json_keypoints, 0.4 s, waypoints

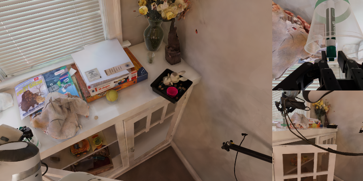R 843 120 508, 68 -31 -66, 41 91 -1, 27. Camera 307 4 1153, 45 -43 -78, -69 -72 1
{"arm": {"points": [760.6, 157.5, 587.1, 833.0, 98.6, 508.2, 852.2, 141.2, 507.9]}}

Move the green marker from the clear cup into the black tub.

{"arm": {"points": [765.2, 156.3, 583.1, 839.0, 96.7, 505.9, 858.3, 139.1, 505.7]}}
